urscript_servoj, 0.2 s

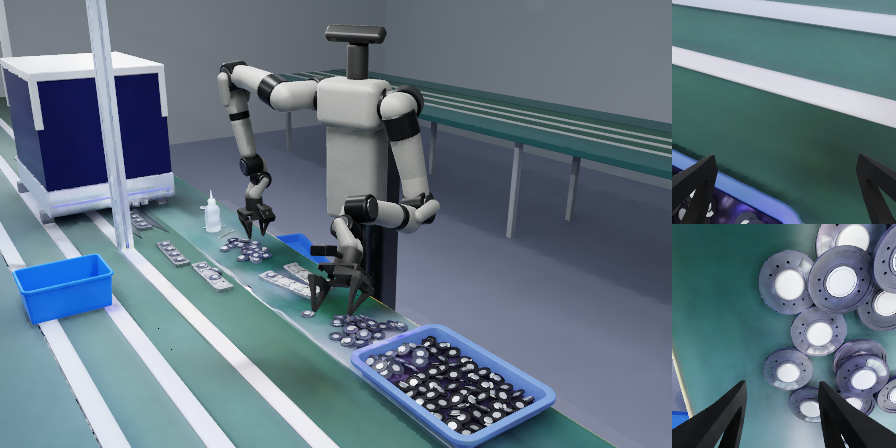R joints -3 105 -82 -118 5 12 5, 40 -384 36, -1 1 -100, 92 -40 -2, 46. L joints 3 17 3 -120 3 66 -3, 590 282 185, 73 13 -67, -2 -98 -20, 89. Torso joints 680. Base. Camera 1627 961 825, -79 -51 -34, -54 84 0
servoj([-0.0507, 1.8349, -1.4227, -2.0602, 0.0809, 0.2124, 0.0944]) # right
rq_move(125) # right
servoj([0.0537, 0.3018, 0.0551, -2.1012, 0.0451, 1.1504, -0.0460]) # left
rq_move(2) # left
set_torso([0.680])
set_base([0.000, 0.000, 0.0000])

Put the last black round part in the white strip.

servoj([-0.0484, 1.8304, -1.4207, -2.0554, 0.0809, 0.2124, 0.0954]) # right
rq_move(122) # right
set_base([0.000, 0.000, -0.0005])
